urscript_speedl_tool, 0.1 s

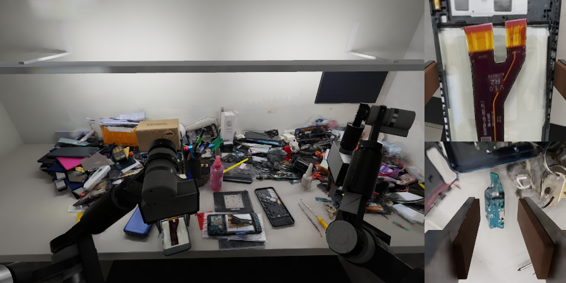R 415 506 527, 0 100 0, -28 0 -96, 24. L -111 508 387, -4 98 17, 96 -1 28, 73. Base. Camera 557, 0 50 86, 100 0 0

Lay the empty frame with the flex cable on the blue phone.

speedl(in_tool([0.000, 0.000, 0.000, 0.00, 0.00, 0.00]), a=5) # right
rq_move(174) # right
speedl(in_tool([0.124, -0.109, 0.028, -0.10, -0.10, 1.01]), a=5) # left
rq_move(142) # left
set_base([0.000, 0.000, 0.00])
